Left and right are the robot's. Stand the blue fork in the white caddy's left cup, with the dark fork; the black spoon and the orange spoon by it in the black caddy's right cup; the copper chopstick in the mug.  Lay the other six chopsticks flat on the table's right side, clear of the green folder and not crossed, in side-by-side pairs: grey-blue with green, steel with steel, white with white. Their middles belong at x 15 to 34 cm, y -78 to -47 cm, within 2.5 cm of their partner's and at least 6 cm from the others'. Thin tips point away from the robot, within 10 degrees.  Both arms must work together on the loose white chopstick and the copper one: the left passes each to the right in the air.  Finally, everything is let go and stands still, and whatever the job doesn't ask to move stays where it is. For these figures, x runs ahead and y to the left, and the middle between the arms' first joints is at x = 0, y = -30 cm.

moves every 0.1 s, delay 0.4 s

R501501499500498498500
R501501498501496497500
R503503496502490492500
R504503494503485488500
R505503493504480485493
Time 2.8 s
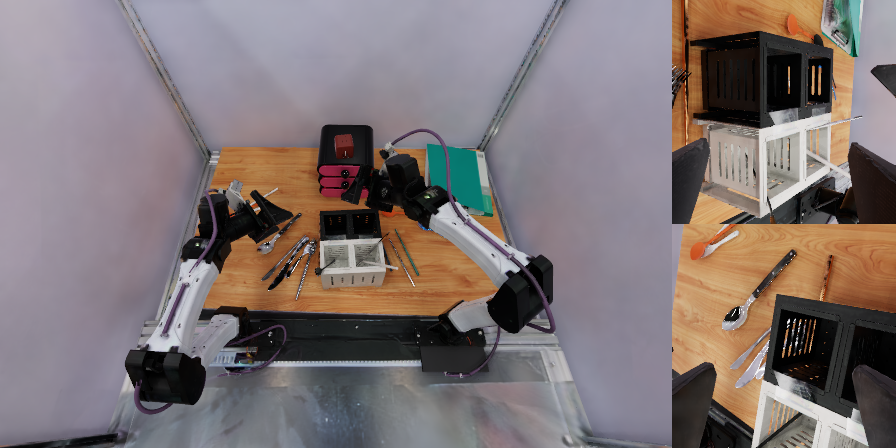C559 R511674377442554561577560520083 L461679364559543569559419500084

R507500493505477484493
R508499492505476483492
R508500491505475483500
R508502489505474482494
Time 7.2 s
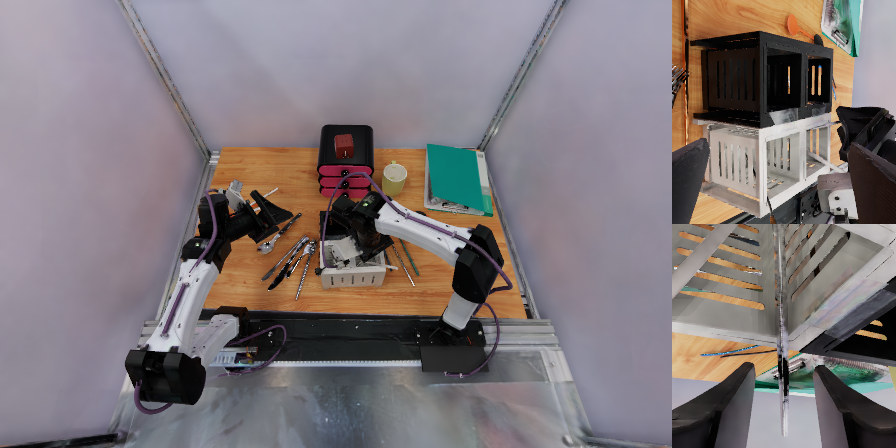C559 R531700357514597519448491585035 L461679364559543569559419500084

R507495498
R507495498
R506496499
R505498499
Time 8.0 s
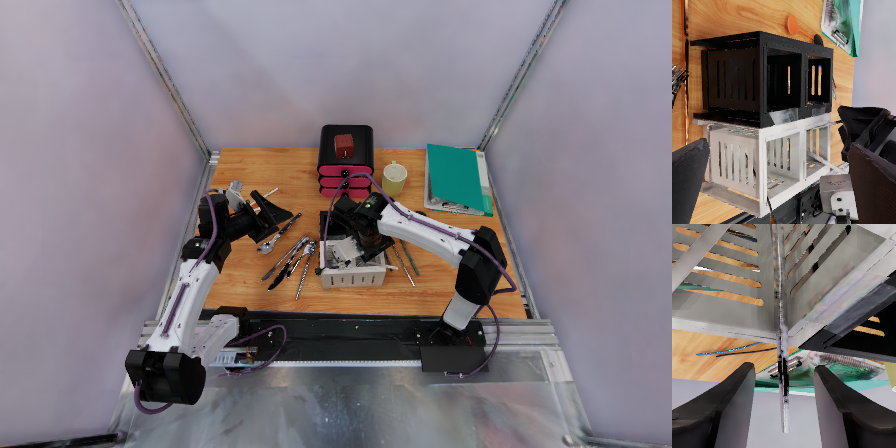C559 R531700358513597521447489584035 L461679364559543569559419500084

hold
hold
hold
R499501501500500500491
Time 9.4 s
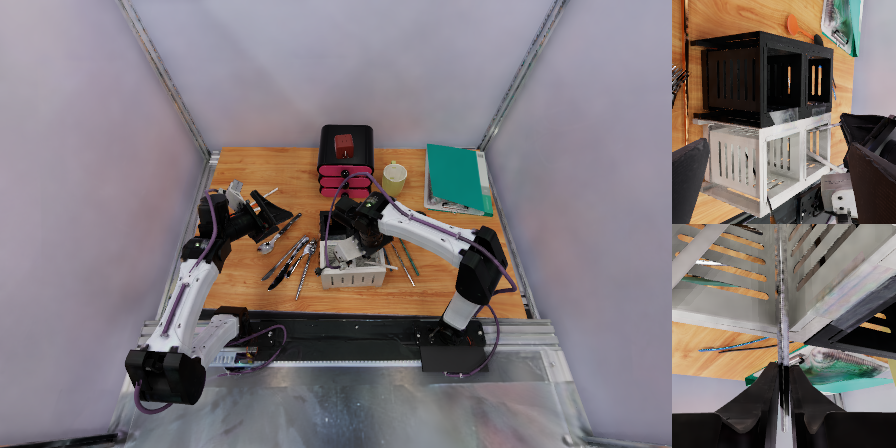C559 R532700358515597520447490584005 L461679364559543569559419500084

R498501501
R498501501
R498500501
R499495501500500499496
R500490502
R506477500502501499496
R513465497504503500496
R520460488508508505496
R526460479510513510496
R530461470513517516496
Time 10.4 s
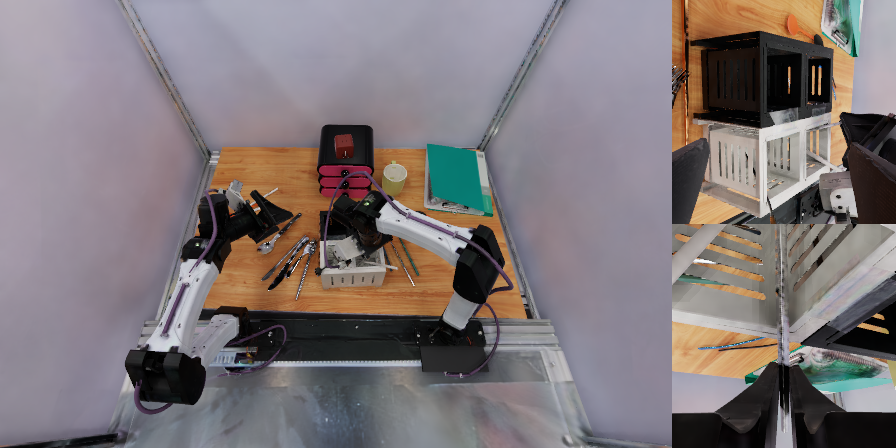C559 R532699358516597520447492584005 L461679364559543569559419500084

R531467465513519518496
R529475464512521518496
R524479464512521518496
R522481465512521518496
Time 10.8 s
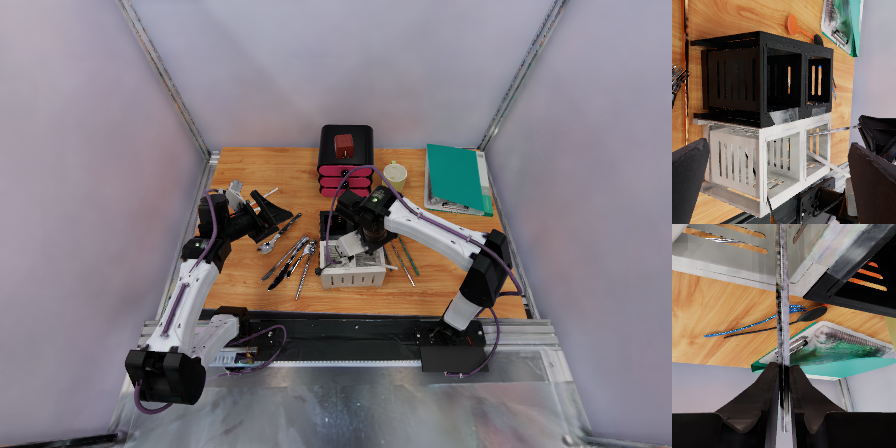C559 R535690356512596525453484587005 L461679364559543569559419500084

R523481465512522519496
R526482469512523519496
R528485471512524519496
R533498481510526518496
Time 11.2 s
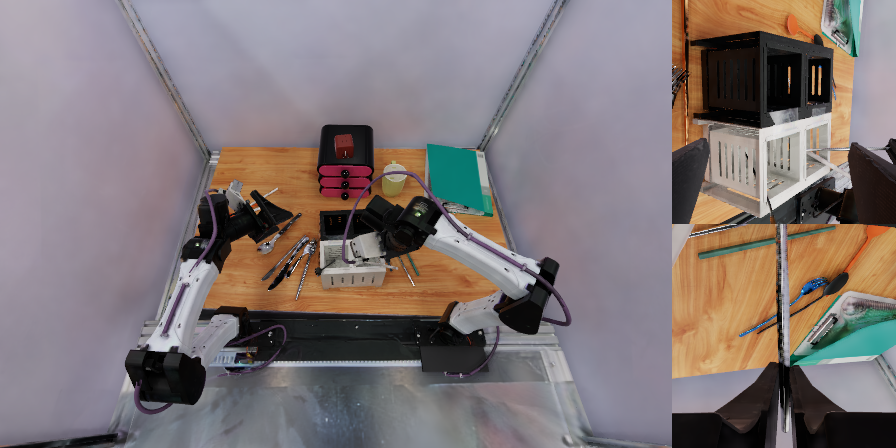C559 R544681346501594535473467590005 L461679364559543569559419500084

R537509490507527517496
R541519500505528517496
R539522507505527518496
R522516508505519515496
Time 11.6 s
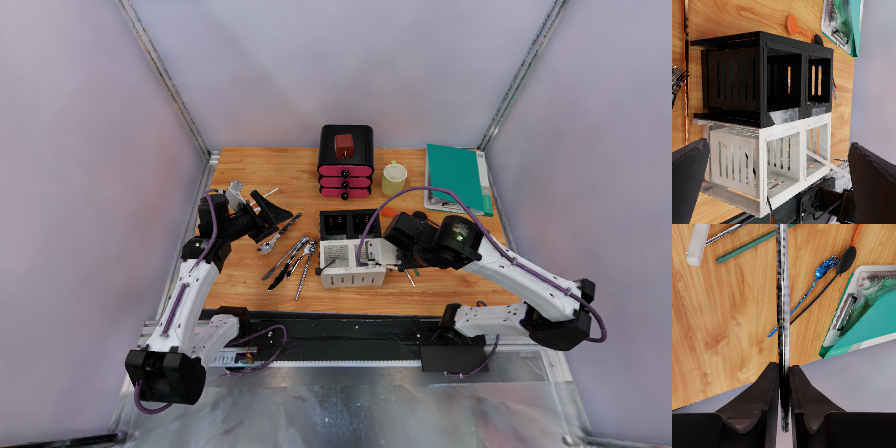C559 R551675337491588546496454589005 L461679364559543569559419500084

R516516509505515516496
R515517511506513517496
R512517511504511514496
R514517511506510515496
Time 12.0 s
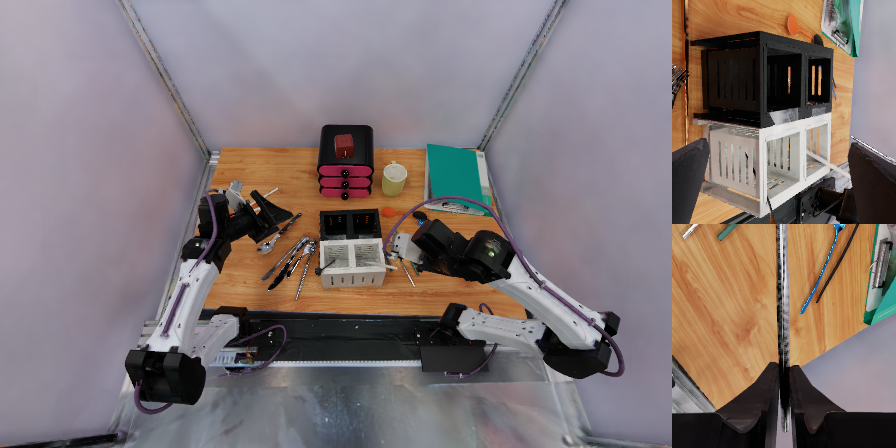C559 R566681335495585552528451583005 L461679364559543569559419500084

R512515514507509517496
R509515514506507514496
R513514515508508514496
R511514518510505515496
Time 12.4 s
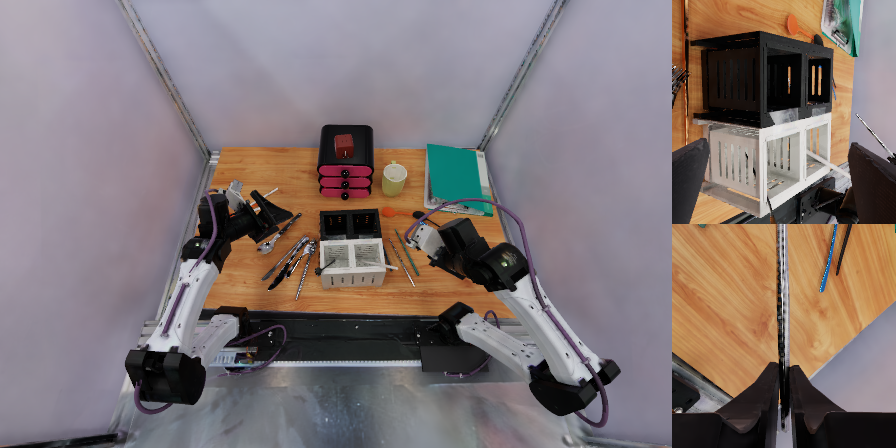C559 R575687336497584555550454574005 L461679364559543569559419500084

R510512516509505513496
R514512518510506513496
R512512521511504514496
R511511519510504512496
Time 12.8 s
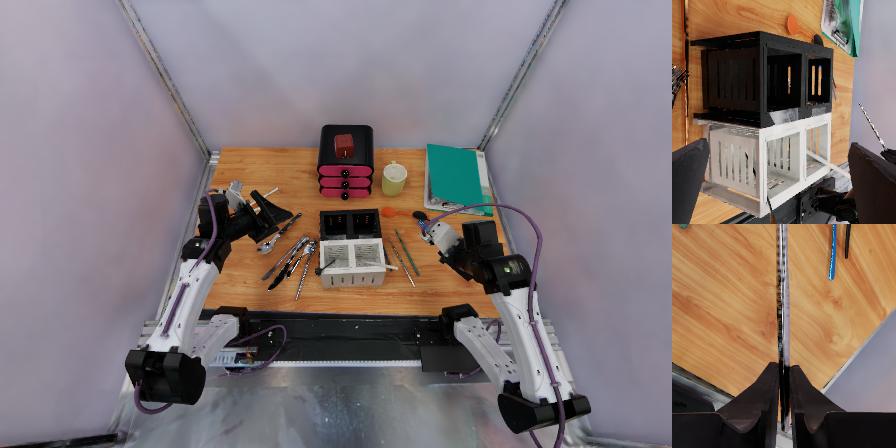C559 R583693337497583556567460563005 L461679364559543569559419500084

R517514520510507512496
R517515523511506512496
R515511520511506510496
R521513520510509511496
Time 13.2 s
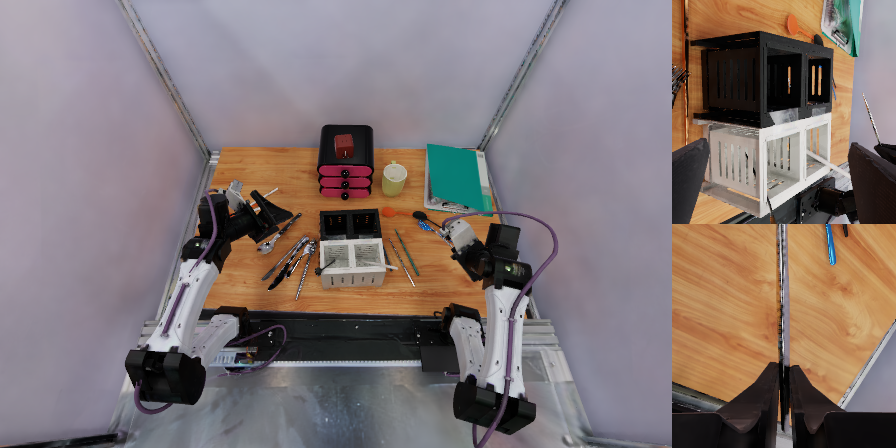C559 R591699338499582558581467548005 L461679364559543569559419500084

R523512522512509511496
R519510520511508509496
R524513519510510509496
R525513521511511509496
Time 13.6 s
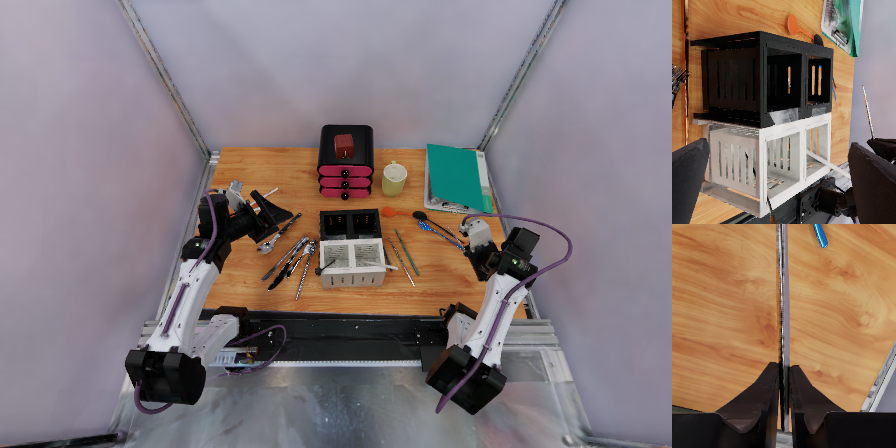C559 R598705339498581559590476536005 L461679364559543569559419500084

R521508519511510508496
R525512518511513509496
R526515519510514510496
R520510517510511507496
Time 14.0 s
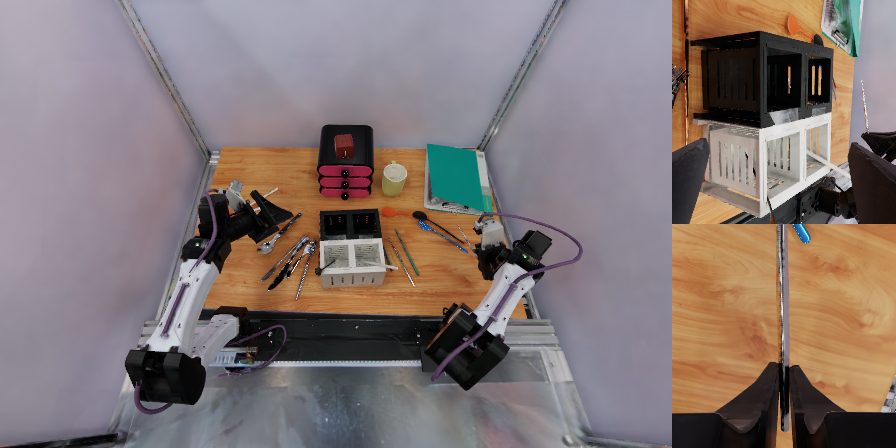C559 R606711342497580560596486524005 L461679364559543569559419500084

R516515516508509505496
R511516515506506503496
R508516513505505502496
R505517511503503501496
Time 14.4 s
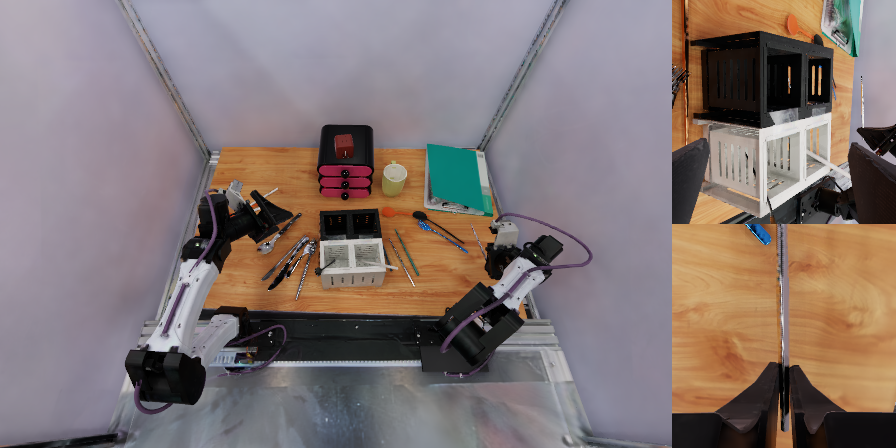C559 R614718344498579561600496508005 L461679364559543569559419500084

R504514509503502499496
R503513508502501498496
R502513507501500498496
R501510507
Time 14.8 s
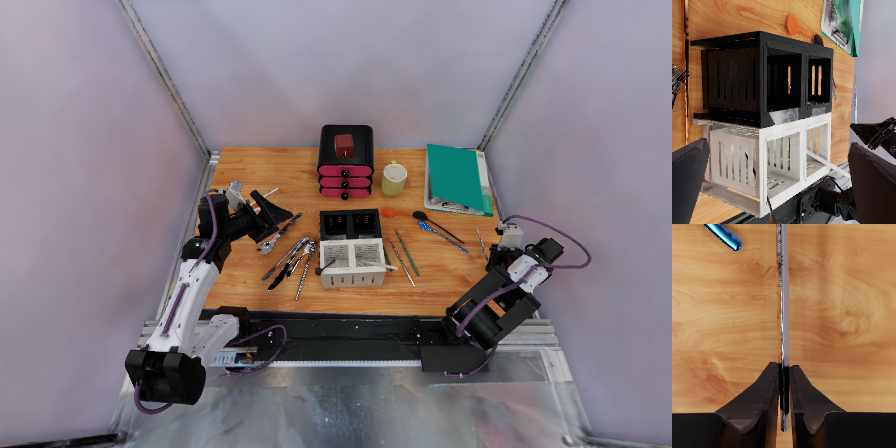C559 R617725346498579561600502501005 L461679364559543569559419500084

R500508507502499498496
R500507507503499498496
R499507507503499498496
R498506507503499498496
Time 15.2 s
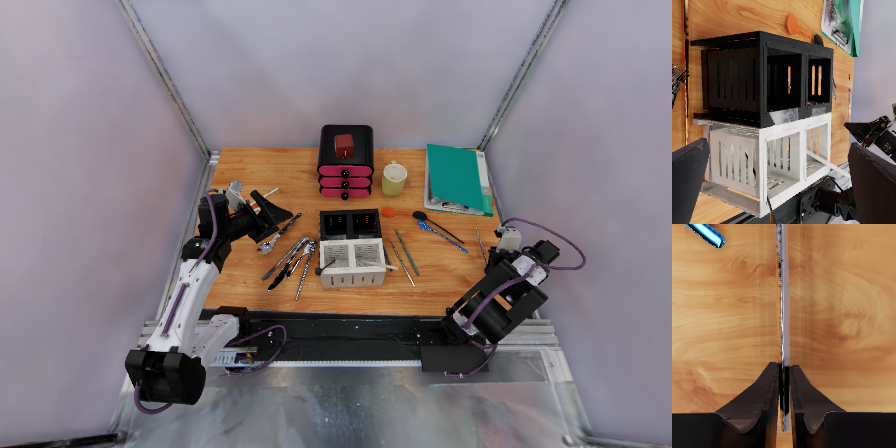C559 R618730346499580560600502498005 L461679364559543569559419500084

R498504507503499498496
R498502507503499498496
R499501506503499499496
R498500506503499499496
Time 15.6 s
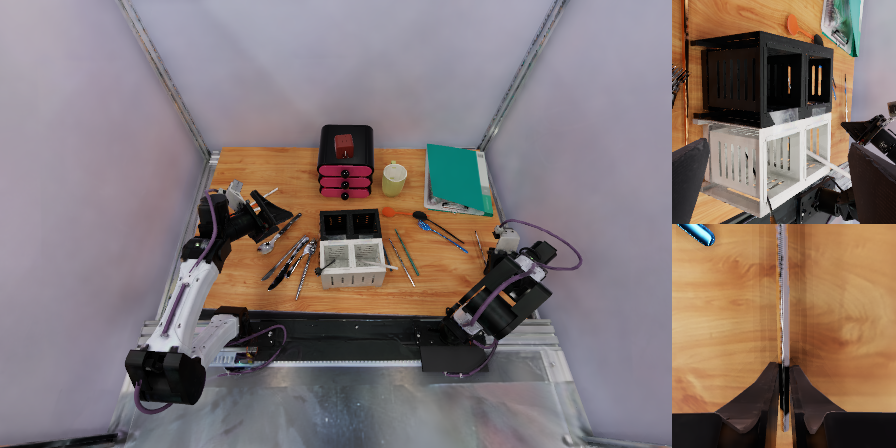C559 R618733346500581559600502498005 L461679364559543569559419500084

R497500506504499499496
R497499506504499499496
R497499505504499499496
R496499504503499500496
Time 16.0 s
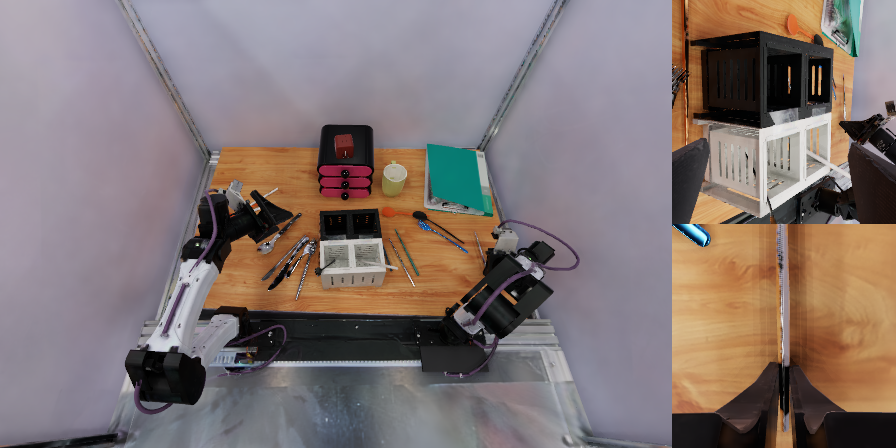C559 R619734346500581558600501498005 L461679364559543569559419500084

R496499504
R496499503
R496499502
R497499501
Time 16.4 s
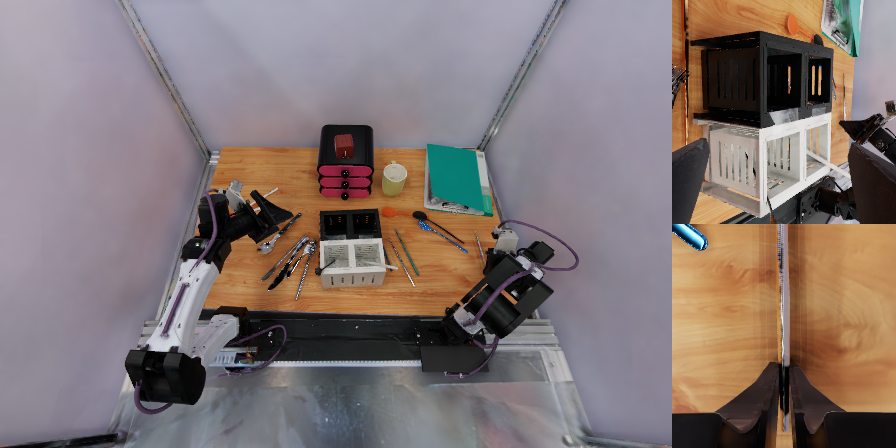C559 R619734347501581559600500498005 L461679364559543569559419500084

R497499500
R498499500
hold
hold
